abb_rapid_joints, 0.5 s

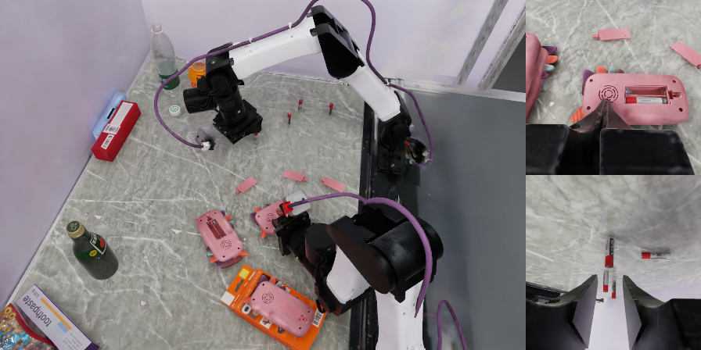R joints 15 132 111 -80 8 -37, 373 -247 67, -13 -18 -98, 79 -61 0, 30. L joints -48 114 20 81 -1 -1, 267 7 39, 67 -72 -21, -73 -68 1, 0. Camera 216 461 850, 10 -58 -81, -98 -19 1
T_ROB_R: MoveAbsJ [15.4,132.1,111.0,-79.6,7.6,-36.5], vmax, fine, tool0;
T_ROB_R: g_MoveTo 30.1;
T_ROB_L: MoveAbsJ [-48.4,114.1,19.9,81.0,-1.3,-0.5], vmax, fine, tool0;
T_ROB_L: g_MoveTo 0.0;

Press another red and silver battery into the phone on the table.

T_ROB_R: MoveAbsJ [15.5,132.8,106.4,-73.8,7.6,-37.0], vmax, fine, tool0;
T_ROB_R: g_MoveTo 32.0;
T_ROB_L: MoveAbsJ [-48.4,113.3,20.1,78.6,-1.1,-0.5], vmax, fine, tool0;
